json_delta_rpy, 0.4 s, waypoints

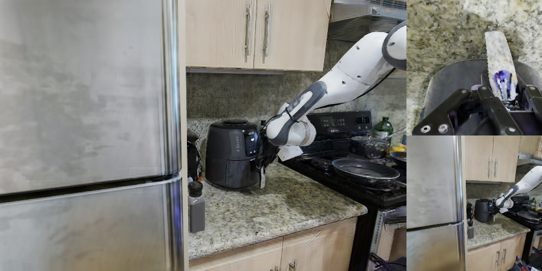R 604 64 127, 39 10 -91, -24 97 0, 32. Camera -158 665 497, 90 -37 -22, -38 -93 0

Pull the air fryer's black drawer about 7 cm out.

{"arm": {"position": {"x": -30.3, "y": -8.1, "z": 0.0}, "rotation": {"roll": -0.2, "pitch": 0.1, "yaw": 0.2}, "grip": 0.01}}
